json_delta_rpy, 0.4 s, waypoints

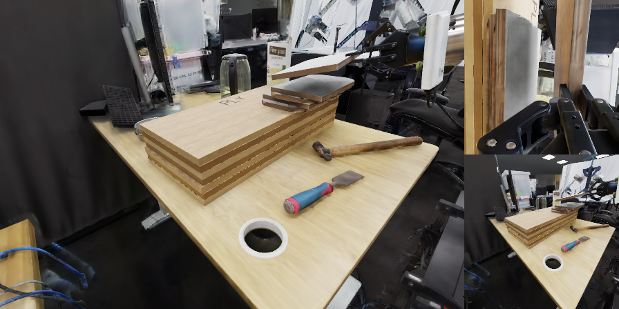R 476 -113 268, 94 25 -23, 22 8 97, 15. Camera 164 513 357, 70 -51 -50, -61 -79 -4

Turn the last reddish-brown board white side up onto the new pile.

{"arm": {"position": {"x": 1.6, "y": -39.0, "z": -35.0}, "rotation": {"roll": 4.7, "pitch": -12.3, "yaw": -9.3}, "grip": 0.00}}
